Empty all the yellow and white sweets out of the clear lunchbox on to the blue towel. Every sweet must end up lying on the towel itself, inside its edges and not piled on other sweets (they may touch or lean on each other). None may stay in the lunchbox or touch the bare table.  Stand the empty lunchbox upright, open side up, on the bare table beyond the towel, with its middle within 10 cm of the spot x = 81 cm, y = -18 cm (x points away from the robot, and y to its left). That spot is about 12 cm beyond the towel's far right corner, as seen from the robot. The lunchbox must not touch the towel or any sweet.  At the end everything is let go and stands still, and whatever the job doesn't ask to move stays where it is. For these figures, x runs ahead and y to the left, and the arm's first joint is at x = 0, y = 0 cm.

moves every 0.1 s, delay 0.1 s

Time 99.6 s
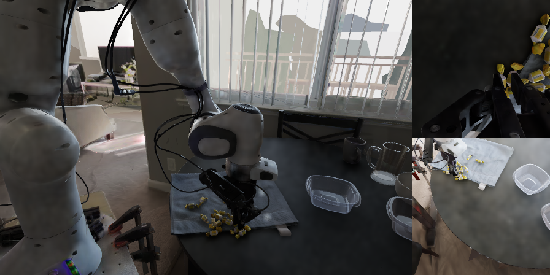C523 R522623381501600500444501583018e449469374

R500512498
R501514498
R502516497
R503517497
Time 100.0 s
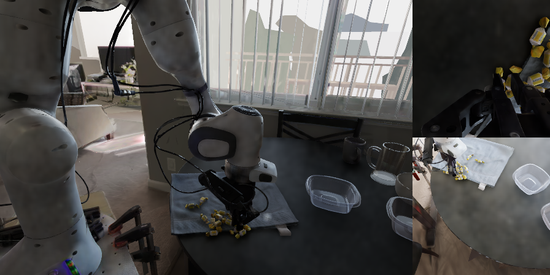C523 R521625381499600500444500583018e450470374

R504517497
R504517498
R505517499
R506518499
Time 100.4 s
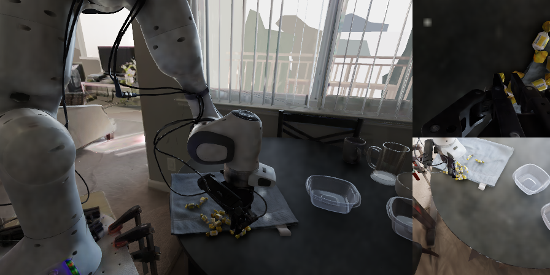C523 R520628380499600500444500583018e452471375

R507518499
R507518499
R508518500
R508518500
